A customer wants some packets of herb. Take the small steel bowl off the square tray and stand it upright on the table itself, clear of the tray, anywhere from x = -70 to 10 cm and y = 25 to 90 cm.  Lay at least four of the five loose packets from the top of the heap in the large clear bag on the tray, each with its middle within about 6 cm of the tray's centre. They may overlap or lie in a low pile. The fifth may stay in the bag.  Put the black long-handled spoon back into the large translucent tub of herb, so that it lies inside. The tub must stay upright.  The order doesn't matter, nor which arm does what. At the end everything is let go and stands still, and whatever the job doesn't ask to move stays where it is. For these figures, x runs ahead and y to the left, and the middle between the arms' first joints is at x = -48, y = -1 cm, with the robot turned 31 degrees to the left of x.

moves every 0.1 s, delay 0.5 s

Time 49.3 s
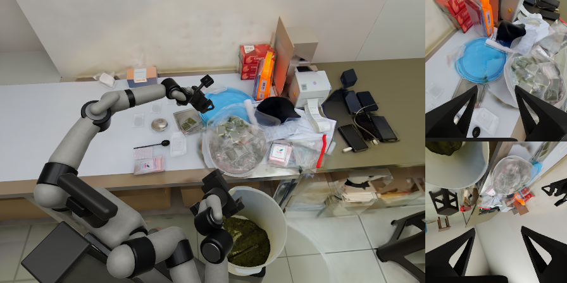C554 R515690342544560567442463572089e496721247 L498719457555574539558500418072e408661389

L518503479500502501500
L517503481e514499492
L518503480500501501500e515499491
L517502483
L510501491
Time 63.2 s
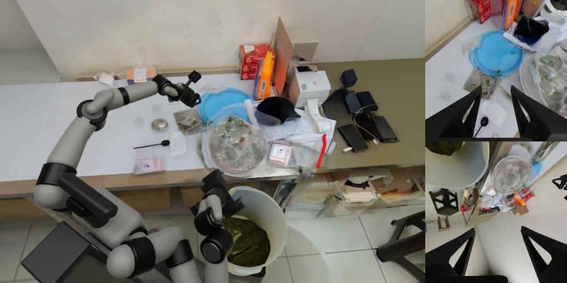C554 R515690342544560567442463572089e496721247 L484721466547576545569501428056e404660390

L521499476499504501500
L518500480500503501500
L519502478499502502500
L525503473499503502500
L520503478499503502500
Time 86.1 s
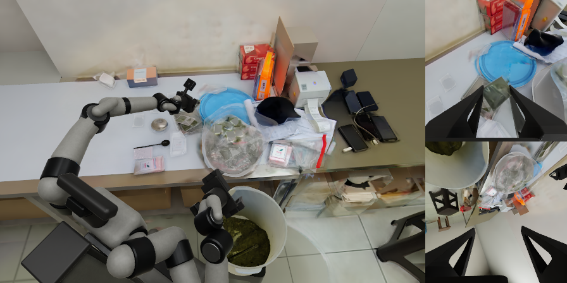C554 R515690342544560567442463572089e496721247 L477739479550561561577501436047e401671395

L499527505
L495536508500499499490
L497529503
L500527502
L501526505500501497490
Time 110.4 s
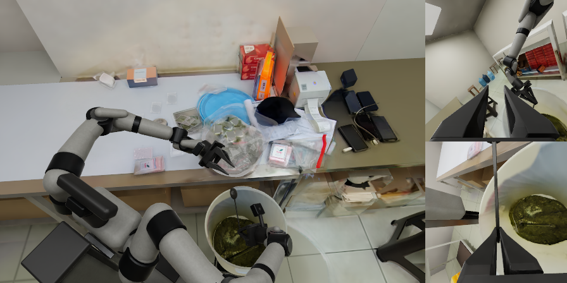C554 R524759327433568531574558534006e508667262 L516694358568492427441554440030e401678399

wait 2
R499507500497503499495
R499515500494507498495
R497524502491511496495
R494529502489513496495
R493531502488513496495
R494532501487514496495
R493534501487514496495
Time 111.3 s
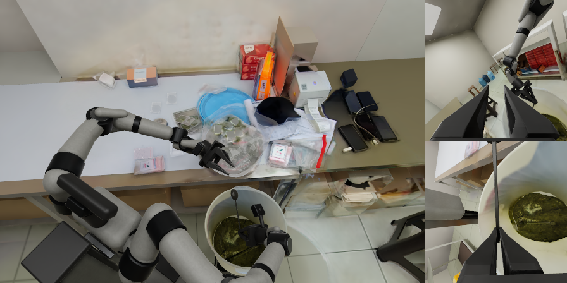C554 R525761326437571531577557528006e508668262 L516694358568492427441554440030e401678399

R492535501487514496495
R492537501487514496495
R492538500487514496495
R493540499488513497495
R492541499489512497495
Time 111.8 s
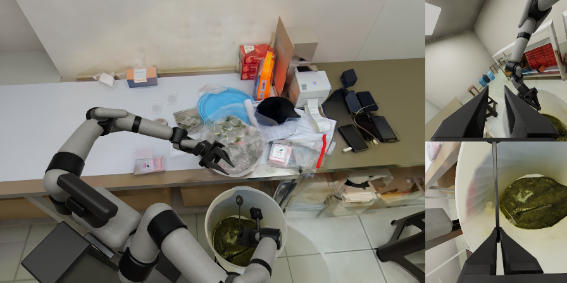C554 R525776327452583528586552495006e511673265 L516694358568492427441554440030e401678399

R493532499491509498495
R492532499492508499495
R495535500492509498495
R493541501492509498495
R493527502495506499495
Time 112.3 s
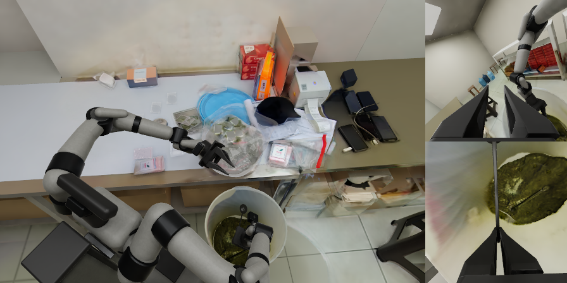C554 R523793328465592520585540466006e516683270 L516694358568492427441554440030e401678399

R494527502496505499495
R497532502496506498495
R496540502495507498495
R491529503496504500495
R494528504497504499495
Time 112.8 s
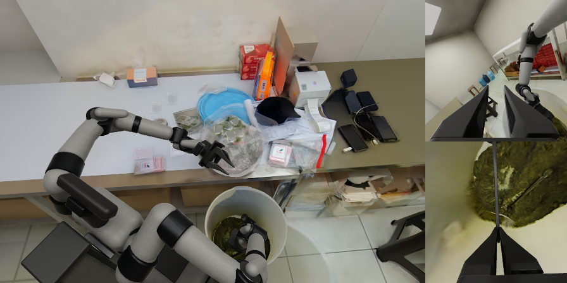C554 R519809327469594511581532450006e519696276 L516694358568492427441554440030e401678399

R497533504496505498495
R497529502497505499495
R491524502498503501495e497516514
R496521503498503500495e497513514
R500520503
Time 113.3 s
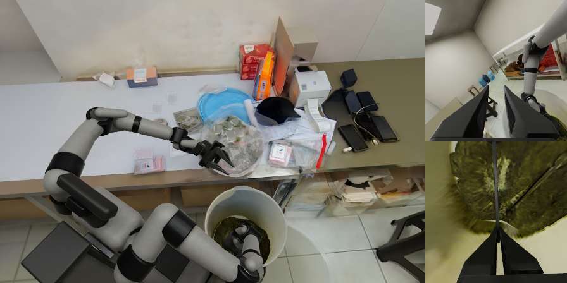C554 R519822328473596507578526443006e519708282 L516694358568492427441554440030e401678399

R498519504
R497518501
R496518498
R496511498500501500520
R497506498500501500520e499501504
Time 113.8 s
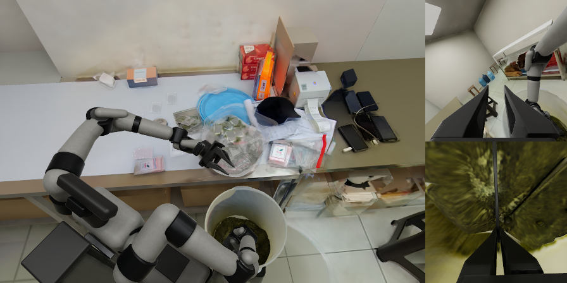C554 R518834329475597503575521437006e518716287 L516694358568492427441554440030e401678399

R498503498500501500517e500498503
hold
R501499505
R500500504
R500500502
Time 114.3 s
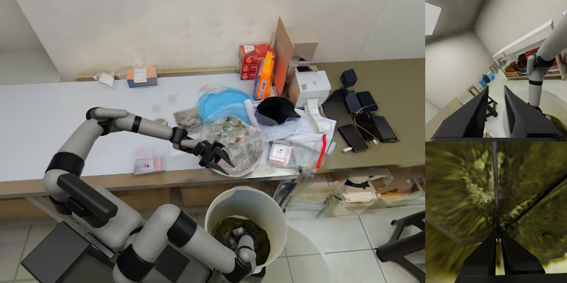C554 R518840329476597503575521437022e516721290 L516694358568492427441554440030e401678399

R500488501
R500475501
R504462498501498499500
R509458492501497499500
R511452489504495500500
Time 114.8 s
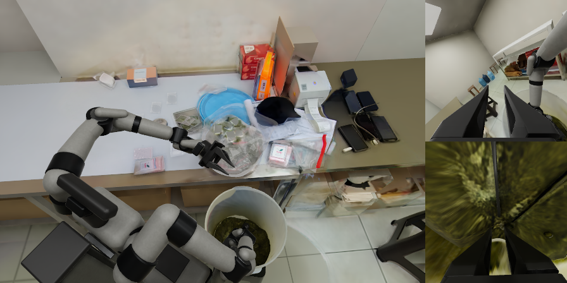C554 R518840328475597503575521437024e517718289 L516694358568492427441554440030e401678399

R510447490506492502500
R510444489506491502500e499448481
R511444490506491502500e495450480
R510442493507491502500
R511442495508492501500
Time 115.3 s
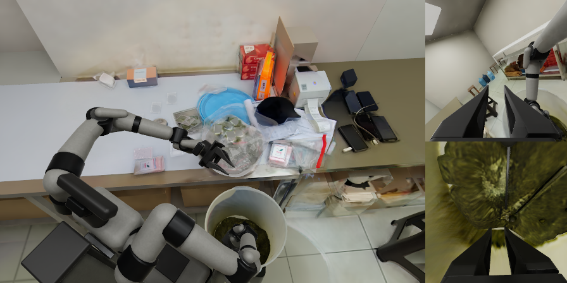C554 R517823330473596509576527441024e519706284 L516694358568492427441554440030e401678399

R511443494507492501500
R510444493507492502500
R509444495507492502500
R510443496507492501500
R509444497507492501500
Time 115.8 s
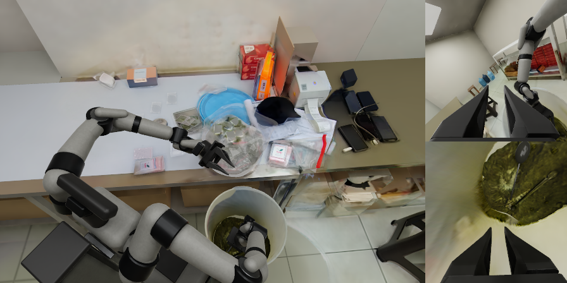C554 R520795328465592517582539458024e516685274 L516694358568492427441554440030e401678399

R508446496506492502500
R505468496503496501500
R503490496
R499502496
R498503496
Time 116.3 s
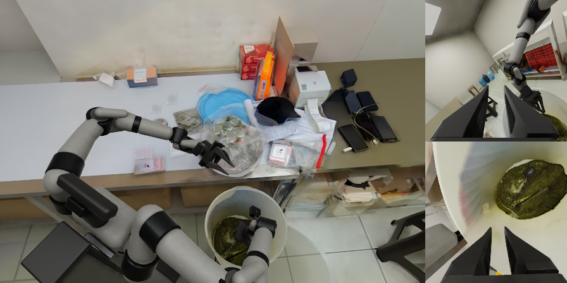C554 R523768328457587524585548477024e509670265 L516694358568492427441554440030e401678399

R498503496
R498503497
R499502497
R500502497
R500501498
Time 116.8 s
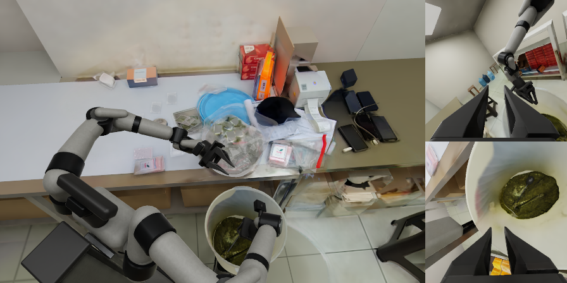C554 R526759328457586526586548482024e506665262 L516694358568492427441554440030e401678399

hold
hold
hold
hold
hold
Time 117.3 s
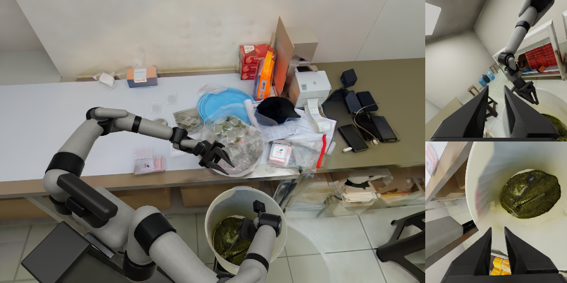C554 R525759327456586525585549482024e506665262 L516694358568492427441554440030e401678399

hold
hold
hold
hold
hold
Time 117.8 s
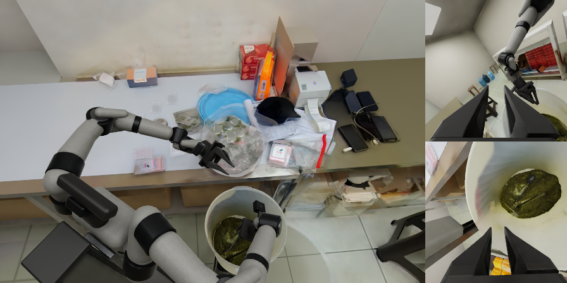C554 R525759327456586525585549482024e506665262 L516694358568492427441554440030e401678399

hold
hold
hold
hold
hold
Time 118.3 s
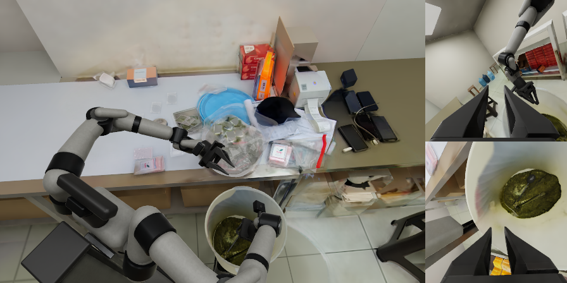C554 R525759327456586525585549482024e506665262 L516694358568492427441554440030e401678399

done
